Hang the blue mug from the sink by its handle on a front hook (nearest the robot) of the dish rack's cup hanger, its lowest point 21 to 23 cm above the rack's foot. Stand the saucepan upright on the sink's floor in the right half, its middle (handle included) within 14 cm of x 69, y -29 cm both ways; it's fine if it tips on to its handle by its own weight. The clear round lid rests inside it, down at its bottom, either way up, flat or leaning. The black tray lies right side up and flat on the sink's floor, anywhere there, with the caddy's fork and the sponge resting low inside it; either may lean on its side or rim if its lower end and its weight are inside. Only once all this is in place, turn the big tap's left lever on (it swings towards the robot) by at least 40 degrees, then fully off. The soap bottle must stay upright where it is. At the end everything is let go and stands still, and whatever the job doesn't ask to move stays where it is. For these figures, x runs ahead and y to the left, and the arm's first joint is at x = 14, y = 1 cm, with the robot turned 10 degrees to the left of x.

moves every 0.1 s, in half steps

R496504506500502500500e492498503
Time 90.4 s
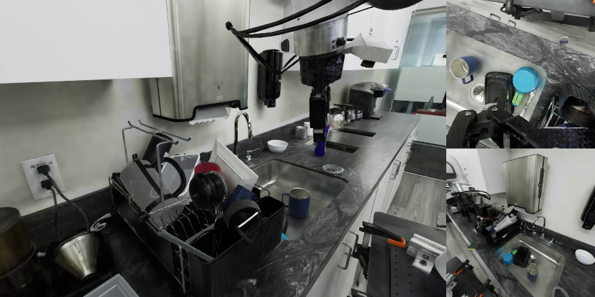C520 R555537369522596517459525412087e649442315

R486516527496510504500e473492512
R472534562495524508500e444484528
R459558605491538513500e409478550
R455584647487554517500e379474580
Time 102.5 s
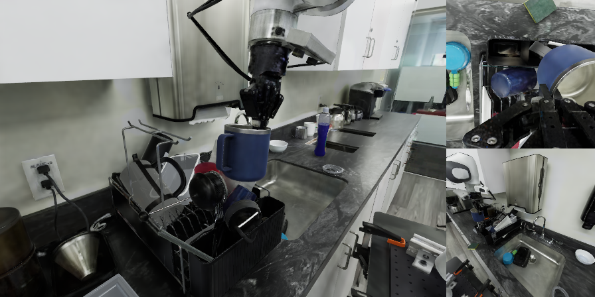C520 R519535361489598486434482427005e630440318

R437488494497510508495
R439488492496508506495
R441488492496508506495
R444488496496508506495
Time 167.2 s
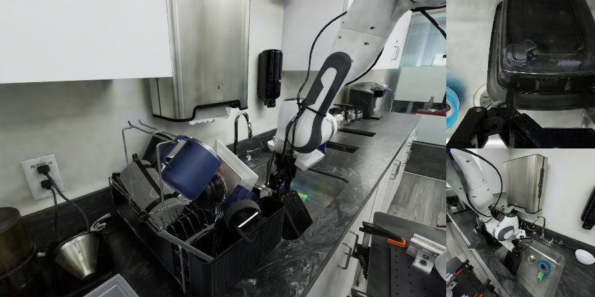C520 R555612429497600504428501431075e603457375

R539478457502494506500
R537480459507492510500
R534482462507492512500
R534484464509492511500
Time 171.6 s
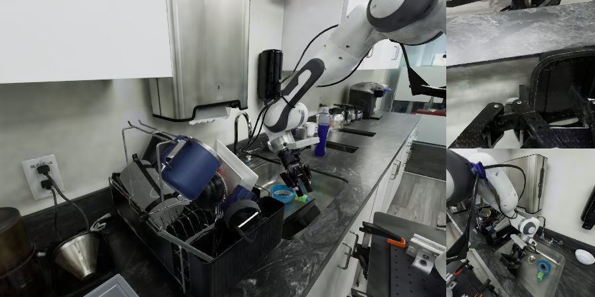C520 R576610425535579449418498442051e607472393

R490508535
R490508533
R490508529
R490506525
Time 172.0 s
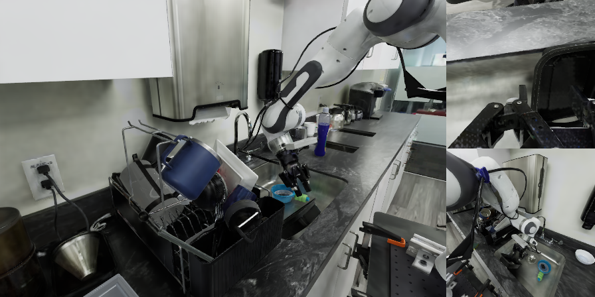C520 R575611428536578449419500442051e606475394

R493502518
R497498512
R498496504
R500496500
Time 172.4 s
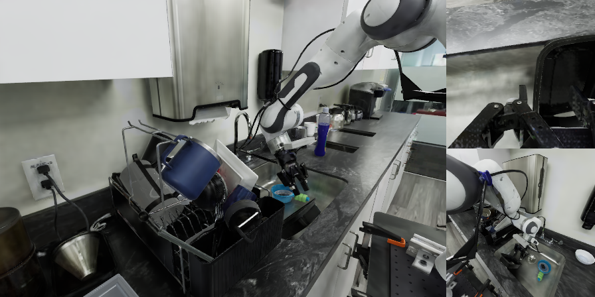C520 R575611430536579450419501442051e605476395

R500496498
R502498496
R502498496
R502498496
R502498496
R502498496
R502498496
R502498496
R502502496511500511500
R504506496522502523500
R506508494532502532500
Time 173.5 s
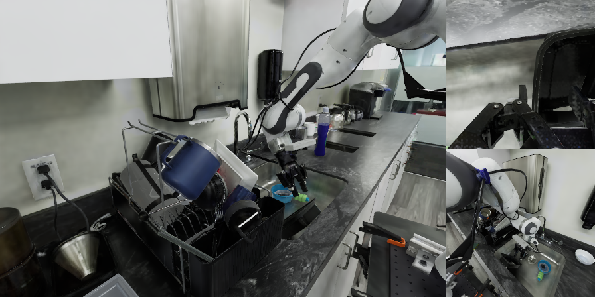C520 R574613430534581453419500442051e606475394

R511502489534504536500
R513496485537502540500
R513494485537500540500
R513494483537500542500
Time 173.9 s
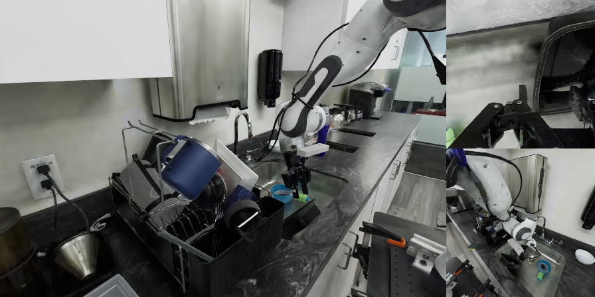C520 R574616431516594471418497444051e613465389

R511494483537500542500
R513500479535500538500
R517506477530500536500
R516514475522500525500
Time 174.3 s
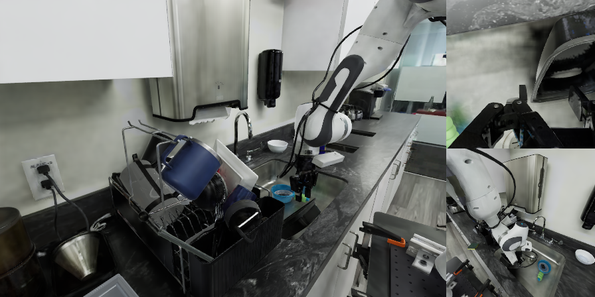C520 R576618430501599486418493443051e618460385

R517516477513500517500
R513516485507500510500
R508508497505498508500
R508510503504498506500
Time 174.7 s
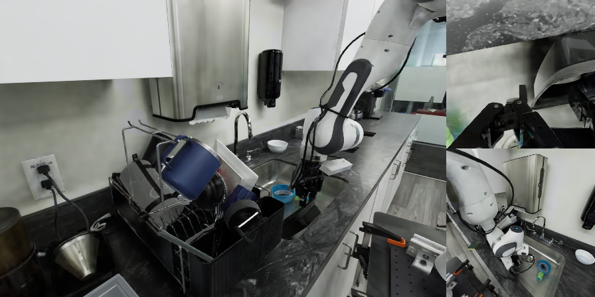C520 R578621425496599489418491443051e619460385

R506512504504498506500
R508516501504498506500
R508520499504498504500
R508522499504496504500
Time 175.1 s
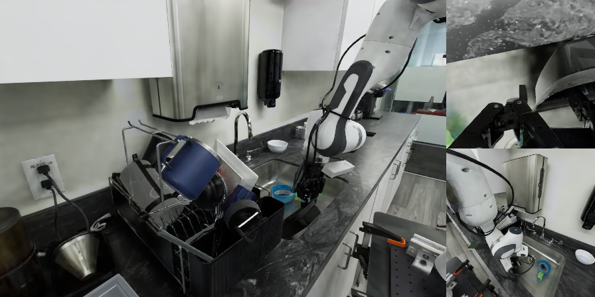C520 R579622424496599490418491444051e619460385

R504520502504496504500
R500516506504496504500
R501512508504496504500
R501508510504496504500
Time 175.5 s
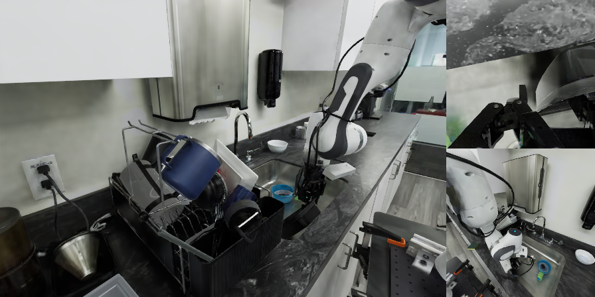C520 R580623423496599490418491444051e619461386

R501508510504496504500
R499506510504496504500
R501506508
R500506504
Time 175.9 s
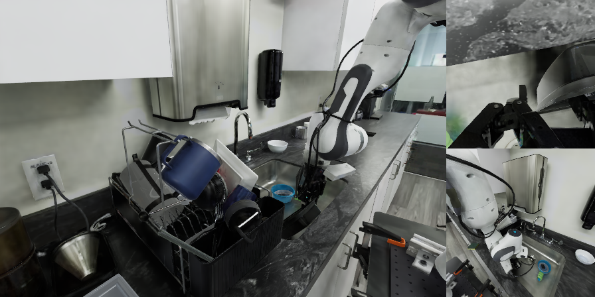C520 R580624424494599491418490443051e619461386

R500504502
hold
hold
hold
hold
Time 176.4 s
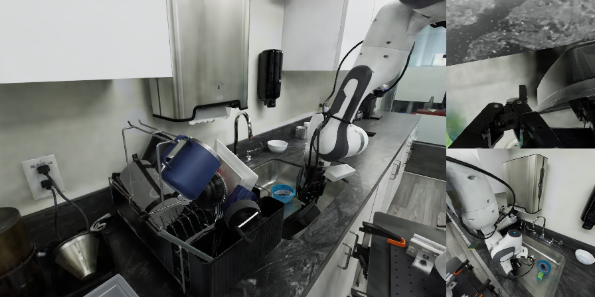C520 R580625424494599492419490442051e619462387

R500498502500500500460
R500498502500500500460
R500498502500500500460
R500498502500500500463
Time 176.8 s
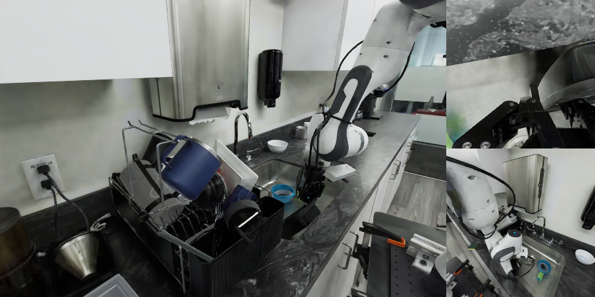C520 R580625424494599492419490442022e619462387

R500498502500500500473
R500498502500500500483
R500498500500500500486
R500498500500500500486
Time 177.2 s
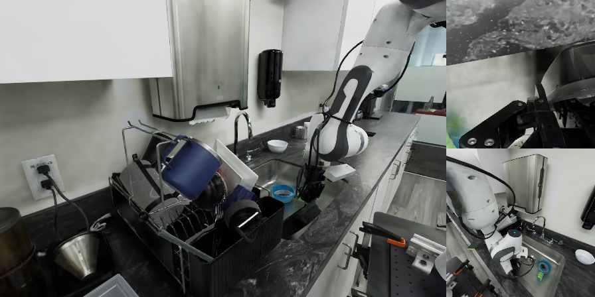C520 R580625424494599492419490442014e619462387

R500498500500500500486
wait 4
R491486511
R481474519500498500490
R472470526500482500490
R468470526498466500490
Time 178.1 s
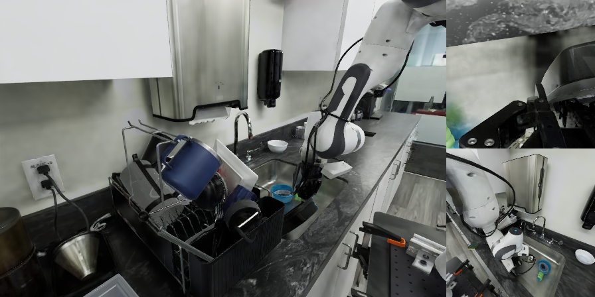C520 R577622427494600493422490438014e619461386

R469474524498456500490
R473480524498452500490
R475484524498450500490
R475488522496450500490
